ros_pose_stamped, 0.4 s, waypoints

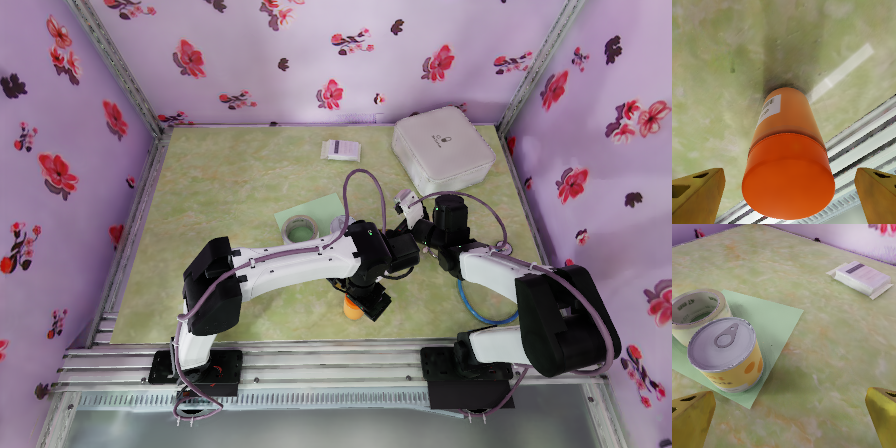R 328 -143 110, 60 66 -45, 74 -68 -2, 92. L 129 -58 104, -1 1 -100, -69 -72 0, 79. Camera -106 -6 843, 50 -1 -87, -1 -100 0
right_pose: {position: {x: 0.3284, y: -0.1433, z: 0.1102}, orientation: {x: -0.781, y: -0.338, z: -0.478, w: 0.219}}
right_gripper: {position: 0.0921}
left_pose: {position: {x: 0.1294, y: -0.0584, z: 0.1035}, orientation: {x: -0.929, y: 0.371, z: 0.007, w: 0.003}}
left_gripper: {position: 0.0792}

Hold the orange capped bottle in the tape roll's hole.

right_pose: {position: {x: 0.3288, y: -0.1439, z: 0.1101}, orientation: {x: -0.782, y: -0.337, z: -0.477, w: 0.218}}
right_gripper: {position: 0.0930}
left_pose: {position: {x: 0.1294, y: -0.0585, z: 0.1036}, orientation: {x: -0.929, y: 0.370, z: 0.007, w: 0.003}}
left_gripper: {position: 0.0753}
